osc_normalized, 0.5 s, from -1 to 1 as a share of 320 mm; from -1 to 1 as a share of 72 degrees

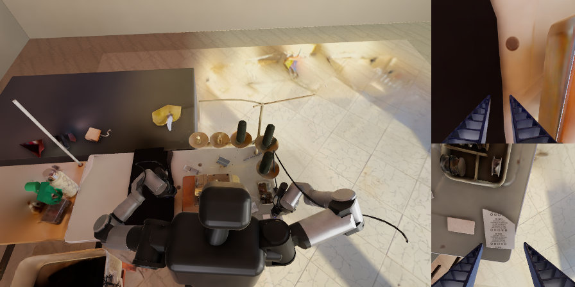R 237 -346 33, 4 2 -100, 30 -95 -1, 60. L 313 274 65, 18 -12 -98, 11 -98 14, 30. Camera -164 -14 1313, 56 3 -83, 4 -100 -1

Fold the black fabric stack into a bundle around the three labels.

[-0.007, 0.003, -0.018, -0.010, 0.018, 0.000, -0.16, -0.014, -0.010, -0.011, 0.001, 0.015, 0.015, 0.42]
